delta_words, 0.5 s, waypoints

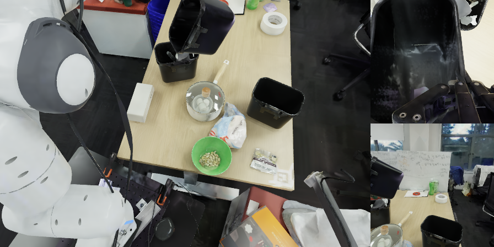R -3 474 690, 37 92 8, -31 4 95, 4. Camera 885, -1 90 44, 100 1 0

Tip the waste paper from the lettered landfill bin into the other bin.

R left 45 down 8 near 84 tipnear 6 ccw 9 tipleft 16 close 4
